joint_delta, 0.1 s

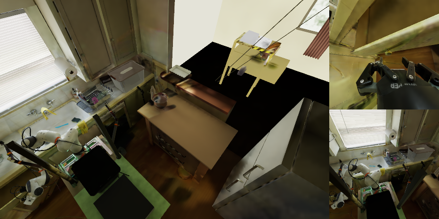R joints 35 80 60 -120 -142 97 -1, 29 623 -138, 53 52 -67, 3 -80 -60, 68. Camera -1226 -92 1649, 43 -48 -77, -74 -67 0

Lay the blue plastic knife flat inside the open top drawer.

R382465525377475578510494
